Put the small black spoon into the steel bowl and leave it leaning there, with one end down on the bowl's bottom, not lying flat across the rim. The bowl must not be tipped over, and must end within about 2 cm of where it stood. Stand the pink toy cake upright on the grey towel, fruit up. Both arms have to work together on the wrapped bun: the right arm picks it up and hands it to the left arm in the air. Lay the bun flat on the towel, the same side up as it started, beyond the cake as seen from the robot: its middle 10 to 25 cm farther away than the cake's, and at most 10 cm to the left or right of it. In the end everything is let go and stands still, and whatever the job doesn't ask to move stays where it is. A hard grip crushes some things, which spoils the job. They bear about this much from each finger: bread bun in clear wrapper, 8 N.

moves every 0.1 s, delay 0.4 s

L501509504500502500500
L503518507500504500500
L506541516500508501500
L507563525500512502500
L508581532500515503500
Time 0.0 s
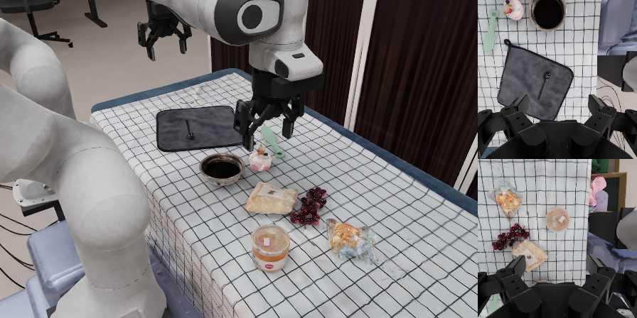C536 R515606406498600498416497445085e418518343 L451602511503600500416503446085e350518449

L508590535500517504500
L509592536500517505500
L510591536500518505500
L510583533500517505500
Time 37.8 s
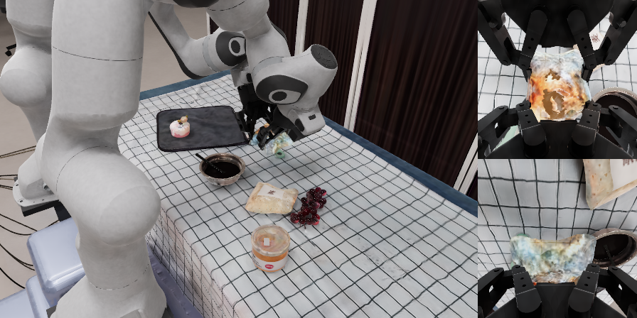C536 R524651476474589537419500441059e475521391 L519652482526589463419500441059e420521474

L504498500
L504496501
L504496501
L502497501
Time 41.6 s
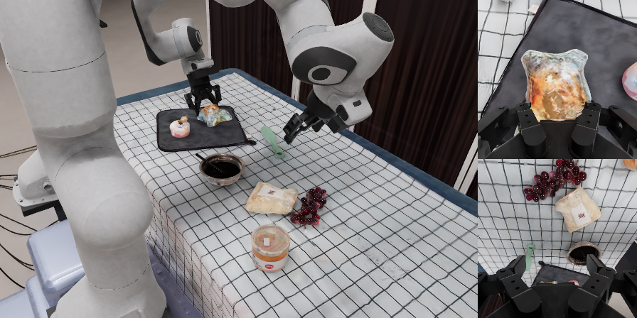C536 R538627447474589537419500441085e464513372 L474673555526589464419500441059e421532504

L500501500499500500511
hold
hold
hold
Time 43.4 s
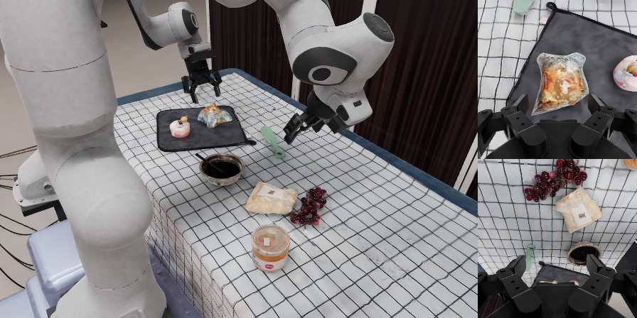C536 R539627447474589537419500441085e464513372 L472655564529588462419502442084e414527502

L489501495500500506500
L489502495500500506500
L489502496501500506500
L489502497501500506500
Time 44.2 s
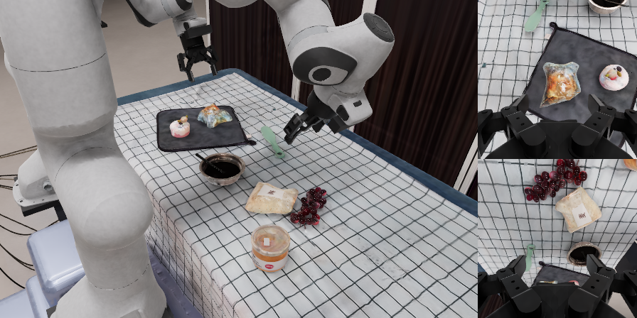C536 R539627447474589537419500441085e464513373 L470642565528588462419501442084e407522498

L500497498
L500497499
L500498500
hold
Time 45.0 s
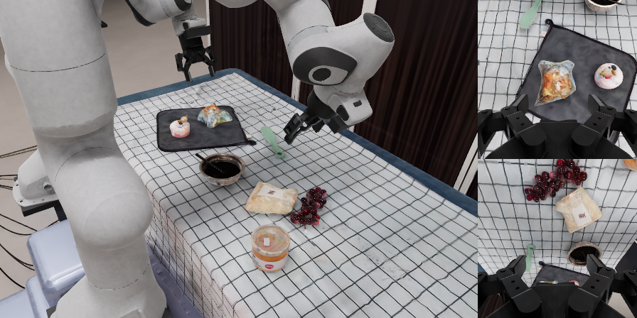C536 R539627447474589537419500441085e464513373 L468642564527589463419500442084e407521497

hold
hold
hold
hold
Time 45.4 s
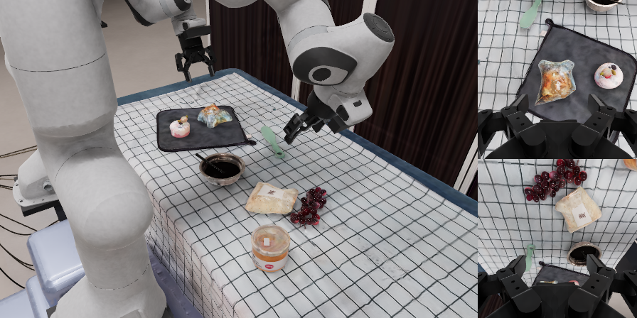C536 R539627447474589537419500441085e464513373 L468642564527589463419500442084e407521497

hold
hold
hold
hold
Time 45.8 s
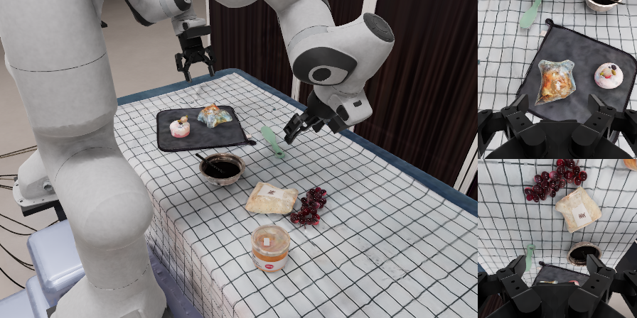C536 R539627447474589537419500441085e464513373 L468642564527589463419500442084e407521497

hold
hold
hold
hold
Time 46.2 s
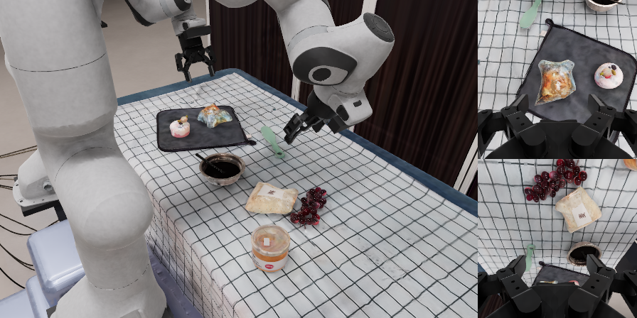C536 R539627447474589537419500441085e464513373 L468642564527589463419500442084e407521497

done
